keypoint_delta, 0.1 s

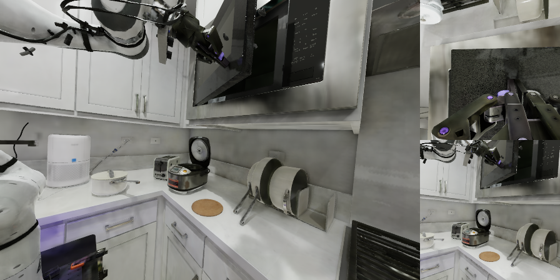R 29 -228 424, 84 46 31, -33 -2 94, 0. Camera 424, 0 3 100, 100 -7 0

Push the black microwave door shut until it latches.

R550494517498500509496500508
